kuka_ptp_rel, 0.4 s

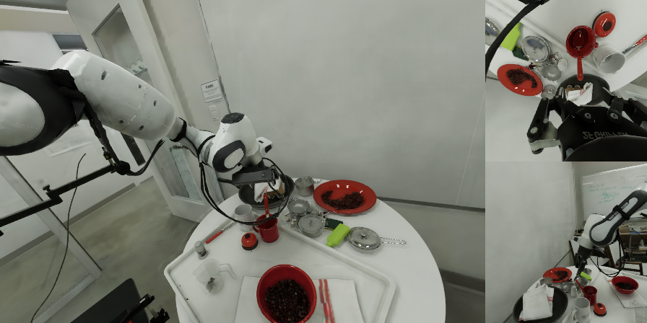R joints -14 34 15 -105 6 156 -39, 727 27 214, 32 18 -93, -53 85 -2, 83. Camera 293 -458 615, 56 74 -39, 70 -66 -25

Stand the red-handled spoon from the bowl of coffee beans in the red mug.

PTP_REL {A1 -0.26, A2 -0.10, A3 0.26, A4 -0.14, A5 0.12, A6 0.15, A7 -0.22}
